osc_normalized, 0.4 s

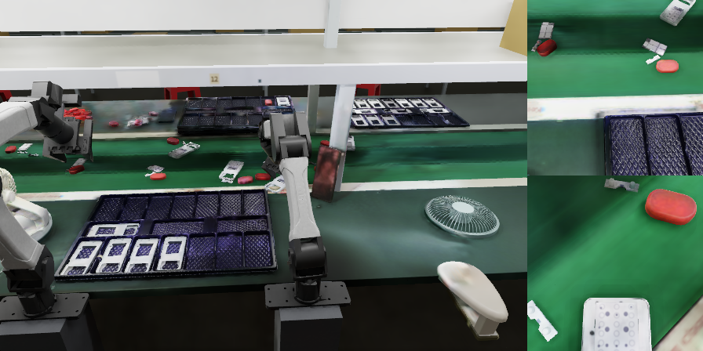R 537 -306 19, 45 -41 -79, -68 -73 0, 73. L 337 302 217, 74 -3 -67, -3 -100 1, 73. Camera -635 -169 677, 88 -5 -48, -6 -100 0

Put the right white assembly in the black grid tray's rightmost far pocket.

[0.001, 0.008, 0.001, 0.000, 0.000, 0.000, 0.13, 0.000, 0.000, 0.000, 0.000, 0.000, 0.000, -0.97]
